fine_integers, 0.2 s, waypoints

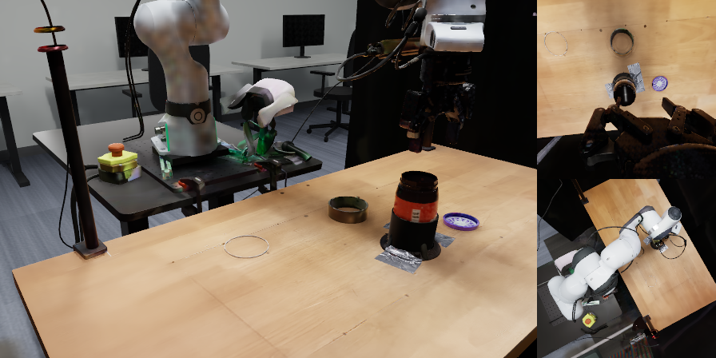R 663 144 177, -4 1 -100, 5 100 1, 88. Camera 1103 -501 399, -77 53 -36, 57 82 0
66333,14447,17653,-817,-31010,-177,8760

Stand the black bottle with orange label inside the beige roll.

66721,10955,15797,1207,-31327,-38,8760
